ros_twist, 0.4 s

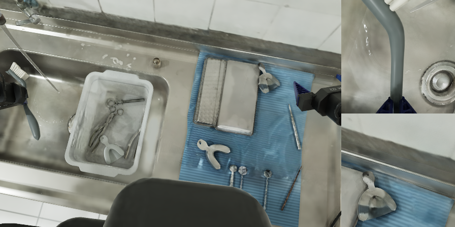R 433 -319 316, 75 22 -62, 28 -96 0, 103. L 349 437 166, 27 -4 -96, 31 -94 13, 7. Camera 135 -4 935, 28 3 -96, 11 -99 0

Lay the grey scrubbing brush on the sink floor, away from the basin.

right_twist: {linear: {x: 0.000, y: 0.000, z: 0.000}, angular: {x: 0.00, y: 0.00, z: 0.00}}
right_gripper: {position: 0.103}
left_twist: {linear: {x: -0.011, y: 0.021, z: 0.000}, angular: {x: 0.05, y: -0.02, z: -0.04}}
left_gripper: {position: 0.002}
